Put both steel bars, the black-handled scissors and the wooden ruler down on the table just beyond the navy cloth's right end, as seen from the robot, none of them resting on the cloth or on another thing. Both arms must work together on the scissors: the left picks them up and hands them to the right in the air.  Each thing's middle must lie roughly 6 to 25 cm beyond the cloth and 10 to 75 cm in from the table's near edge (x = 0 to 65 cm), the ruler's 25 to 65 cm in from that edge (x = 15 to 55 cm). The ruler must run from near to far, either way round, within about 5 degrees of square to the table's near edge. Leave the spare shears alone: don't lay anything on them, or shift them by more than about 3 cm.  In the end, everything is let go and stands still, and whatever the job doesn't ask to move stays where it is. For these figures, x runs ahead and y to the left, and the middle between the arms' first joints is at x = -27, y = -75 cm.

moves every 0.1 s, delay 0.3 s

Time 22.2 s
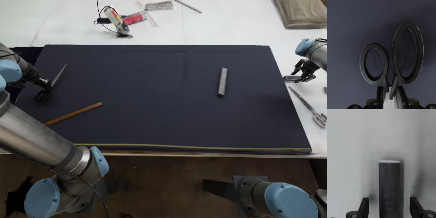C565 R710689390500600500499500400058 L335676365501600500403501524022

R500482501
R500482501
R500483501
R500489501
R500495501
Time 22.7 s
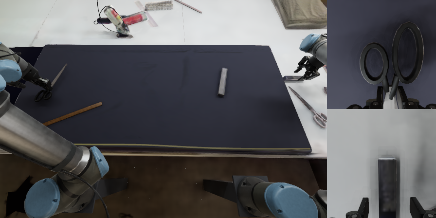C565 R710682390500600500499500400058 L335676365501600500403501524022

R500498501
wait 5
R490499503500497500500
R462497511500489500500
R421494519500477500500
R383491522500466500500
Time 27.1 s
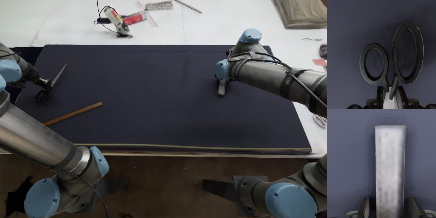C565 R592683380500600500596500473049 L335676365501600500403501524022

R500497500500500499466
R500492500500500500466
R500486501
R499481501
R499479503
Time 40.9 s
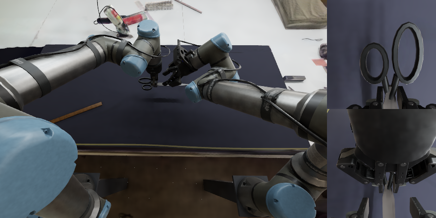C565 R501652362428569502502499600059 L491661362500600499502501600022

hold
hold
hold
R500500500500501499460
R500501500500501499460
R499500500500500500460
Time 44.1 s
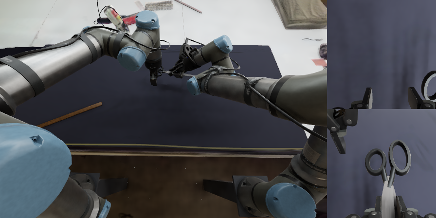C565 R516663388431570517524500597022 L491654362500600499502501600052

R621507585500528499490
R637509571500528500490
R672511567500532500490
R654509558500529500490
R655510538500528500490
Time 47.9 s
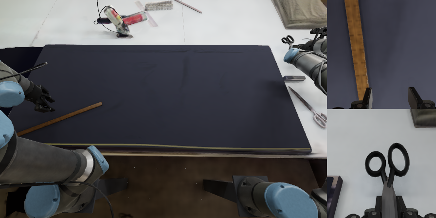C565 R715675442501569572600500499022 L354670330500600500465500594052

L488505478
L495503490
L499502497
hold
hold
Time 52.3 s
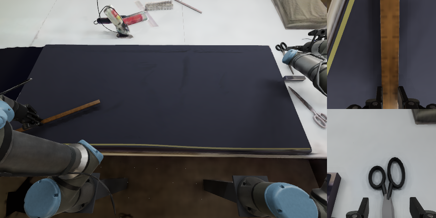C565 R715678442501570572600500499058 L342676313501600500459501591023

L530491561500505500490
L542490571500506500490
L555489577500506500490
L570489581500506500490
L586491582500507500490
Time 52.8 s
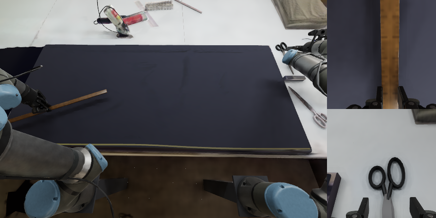C565 R715678442501570572600500499058 L351672334500600500465500594023

L602492579500508500490
L618493573500508500490
L632494563500508500490
L644497550500508500490
L653499535500508500490
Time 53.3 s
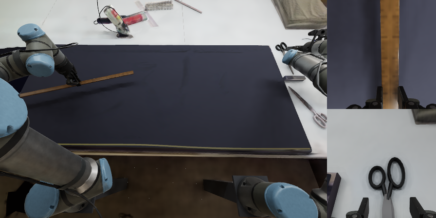C565 R715678442501570572600500499058 L388667371500600500476500597023

L599500517499505500490
L601501507499505500490
L615502498499505499490
L602502497500505499490
L594503487500504500490
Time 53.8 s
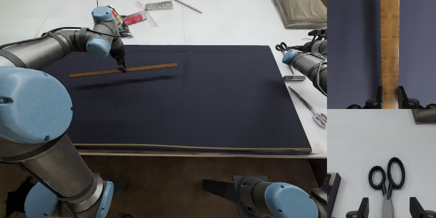C565 R715678442501570572600500499058 L446665389500600500487500599023

L604503478500505500490
L636505464500506500490
L618506459499505500490
L600506457500505500490
L579505461500504500490
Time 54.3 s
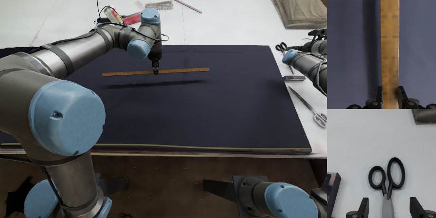C565 R715678442501570572600500499058 L497666384500600500495500600023

L558504468
L535503480499501500490
L514503491
L503502497
hold
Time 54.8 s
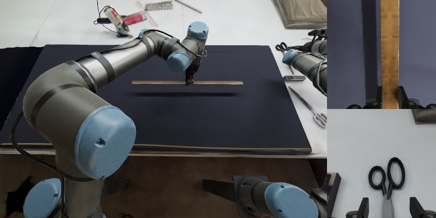C565 R715678442501570572600500499058 L536667367501600500501500600023

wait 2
R487497502499498499500
R451490506496490497500
R399480506491479494500
R351470498488468491500
R393477495491477493500
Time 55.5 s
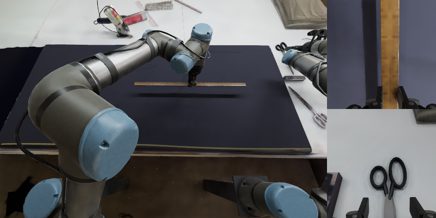C565 R712678443500571571600499501058 L538667366501600499501501600023

R376475480491472492500
R349474456488463490500
R367477459490467492500
R376478439490466491500
R369482412489460490500
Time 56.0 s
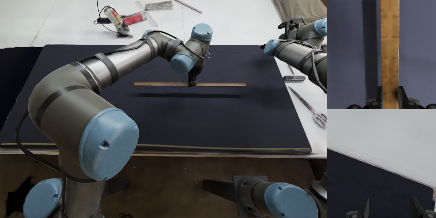C565 R657668439483582555590491542058 L538668366501600499501501600023

R386482422491465491500
R409486415492466493500
R418491402492464493500
R429490415493469494500
R454494427495475495500
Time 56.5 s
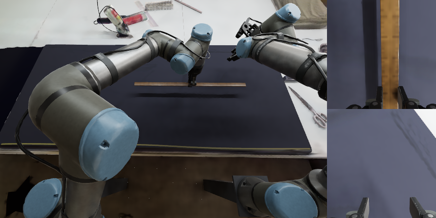C565 R599659407471592526551492586058 L538668366501600499501501600023

R466498434495478495500
R467497434496478496500
R488498472498491498500
R498499493
hold
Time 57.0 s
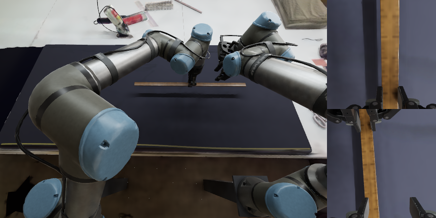C565 R572657370473596503506499600058 L538668366501600499501501600023

hold
hold
R495511501
R487534501
R484545500
R490531498
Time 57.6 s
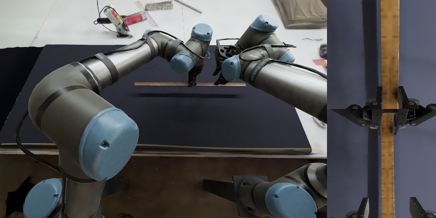C565 R570657365474597500501500600058 L538668366501600499501501600023

R497510499
hold
hold
hold
R500501499500500500460
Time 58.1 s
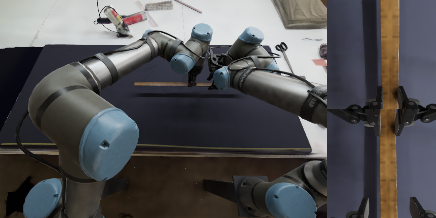C565 R565668366474597501501500600058 L538668366501600499501501600023

R500502499500500500460
R500502499500500500460
R500501500500500500460
R500500500500500500475
R500500500500500500477
R500500500500500500477
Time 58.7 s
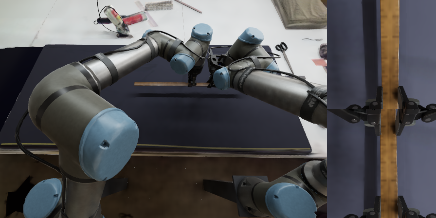C565 R565668365474597501501500600024 L538668366501600499501501600023

R500500500500500500477
L500500500500500500529
L500499500500500500529
L500499500500500500529
L500499500500500500520
L500493501500500500508
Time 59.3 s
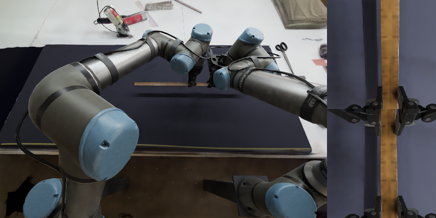C565 R565668365474597501501500600023 L538668366501600499501501600027

L500487501
L500482501
L500481500
L500481500
L500487501
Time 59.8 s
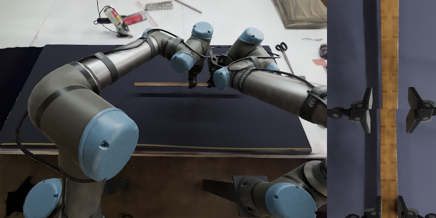C565 R565668365474597501501500600023 L538666366500600499501501600052

L500493501
L500498501
hold
hold
hold
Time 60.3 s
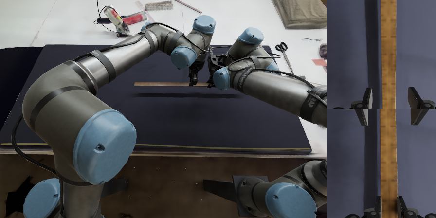C565 R565668365474597501501500600023 L538660366500600499501501600052

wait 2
R506500506500503500490
R522499522500509500490
R548498545500518500490
R577498564500527500490
R607499574500535500490
R636501575500541499490
R595501547499528499490
R610503540499529500490
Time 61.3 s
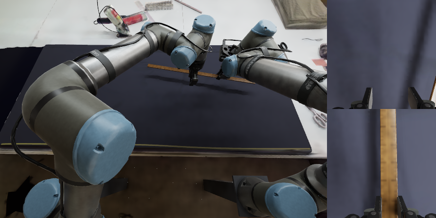C565 R585668382475597507526500596023 L538660366500600499501501600052

R640505535500535500490
R624504529501531500490
R627507512500531500490
R647508500500534500490
R631507499500529500490
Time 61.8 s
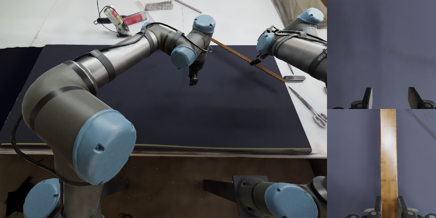C565 R643669406483597518573500568023 L538660366500600499501501600052

R619509485500526500490
R623509474501528500490
R607508476501524500490
R584507473500519500490
R571506474500516501490
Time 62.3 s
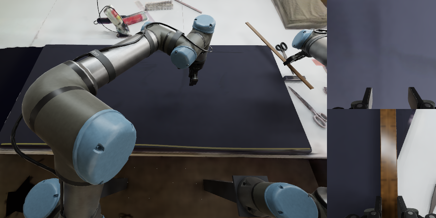C565 R699673405493597524596500529023 L538660366500600499501501600052

R571506472500516500490
R530503487501507500490
R507501497
hold
hold
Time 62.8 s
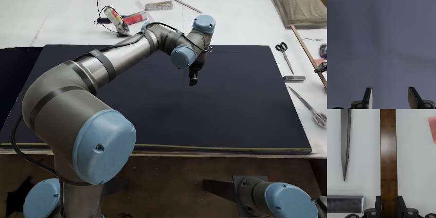C565 R737676393500597525600500500023 L538660366500600499501501600052

hold
R500506500
R500512500
R500517500
R500517500
R500511500
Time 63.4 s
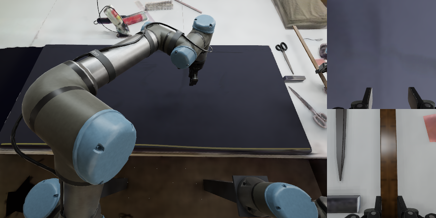C565 R738677393501597526600500499023 L538660366500600499501501600052

R500511499
R500513500
R500517500
R501517500
R500511499
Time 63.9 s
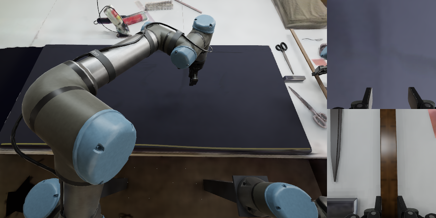C565 R738683393501597526600500499023 L538660366500600499501501600052

R500507499
R500505499
R501504500
R500503500
R500501500499500500523
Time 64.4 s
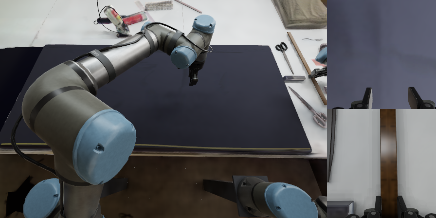C565 R738688392501597526600500499023 L538660366500600499501501600052

R500500500500500500523
R500500500500500500523
R500499501500500500514
R501493500
R501487500
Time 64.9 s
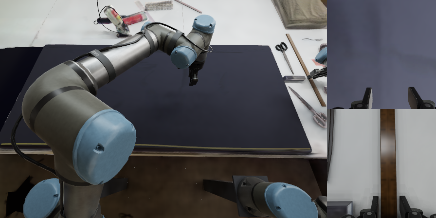C565 R738690392501597526600500499038 L538660366501600499501501600052

R500483500
R500480501
R500481501
R500482501
R500482501
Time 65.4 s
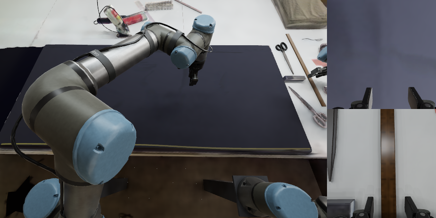C565 R738686392500597525600500498046 L538660366501600499501501600052

R500481501
R500480501
R500480501
R500481501
R500482501
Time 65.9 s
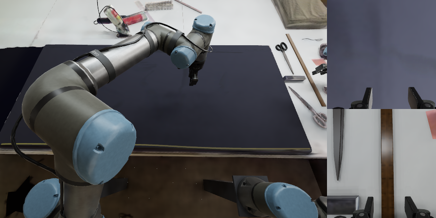C565 R738679392500597525600500498046 L538660366501600499501501600052

R500488500
R500493500
R500497500
hold
hold
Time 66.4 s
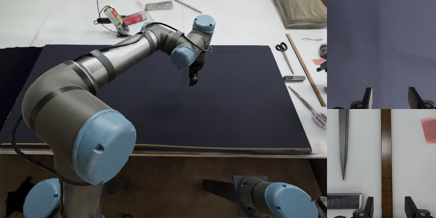C565 R738672392500597525600500498046 L538660366501600499501501600052

hold
hold
hold
hold
hold
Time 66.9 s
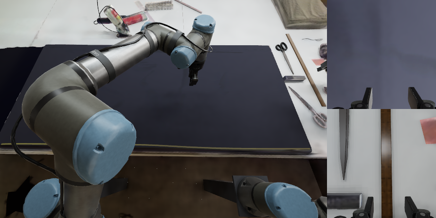C565 R738672392501597526600500498046 L538660366501600499501501600052

hold
hold
hold
hold
hold
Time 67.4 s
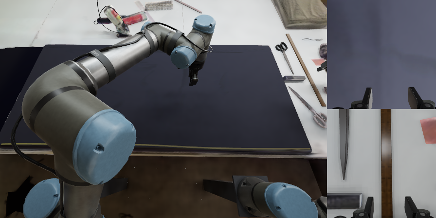C565 R738672392501597526600500498046 L538660366501600499501501600052

hold
hold
hold
hold
hold
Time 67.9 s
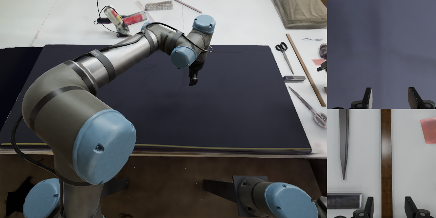C565 R738672392501597525600500498046 L538660366501600499501501600052

done
